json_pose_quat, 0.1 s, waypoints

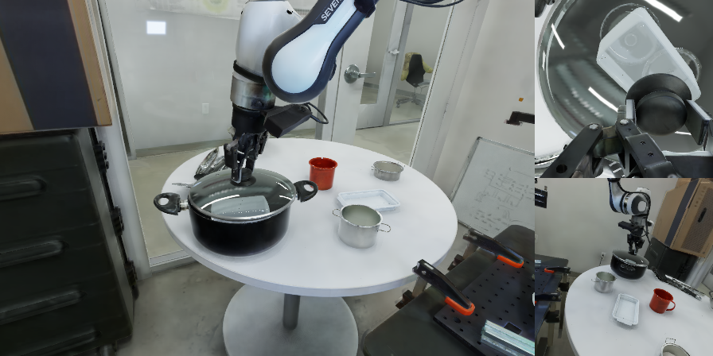R 555 267 160, 15 6 -99, -43 90 -1, 44. Camera 39 552 446, 74 -50 -45, -56 -83 2
{"arm": {"position": [0.555, 0.267, 0.160], "rotation": [0.078, -0.219, 0.973, 0.013], "gripper": 0.044}}

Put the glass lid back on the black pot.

{"arm": {"position": [0.560, 0.272, 0.154], "rotation": [0.079, -0.218, 0.973, 0.015], "gripper": 0.005}}
